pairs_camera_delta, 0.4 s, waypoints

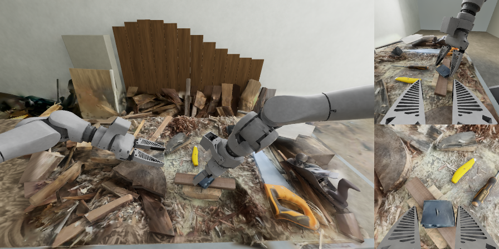R 69 210 624, -28 58 76, 74 -37 56, 94. L -103 123 591, 87 36 33, 9 55 -83, 73. Base. Camera 605, 0 -83 -55

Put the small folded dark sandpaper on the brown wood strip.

R: position x=+1 y=-1 z=-2 rotation rx=-0.4 ry=+0.1 rz=+0.0 grip=+3 | L: position x=+0 y=-1 z=+0 rotation rx=-0.1 ry=+0.5 rz=+0.0 grip=+1 | base forward=+0 left=+0 turn_left=+0.0
